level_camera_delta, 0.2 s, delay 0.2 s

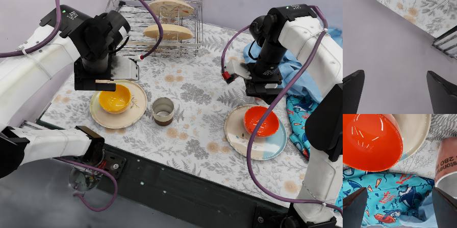R 291 558 391, 0 100 -10, -2 10 100, 70. L -244 482 403, -29 88 39, 4 41 -91, 69. Camera 697, 0 87 49, 100 0 0

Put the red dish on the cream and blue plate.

R501492490497500500501 L500500500500500500501
